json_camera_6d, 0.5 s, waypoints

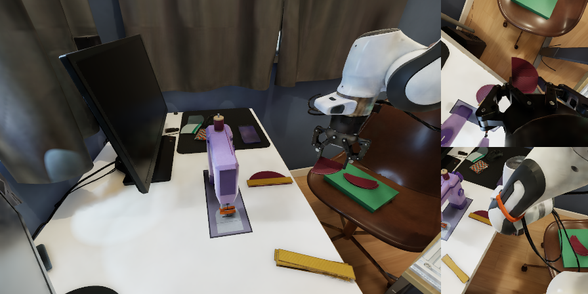R 344 45 595, 2 84 54, 76 34 -56, 70. Camera 460, -2 -83 -55
{"arm": {"position": [0.344, 0.045, 0.595], "rotation": [0.655, -0.417, 0.630, 0.756, 0.343, -0.558], "gripper": 0.070}}

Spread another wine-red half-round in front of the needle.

{"arm": {"position": [0.267, 0.067, 0.556], "rotation": [0.312, -0.530, 0.788, 0.950, 0.157, -0.270], "gripper": 0.059}}
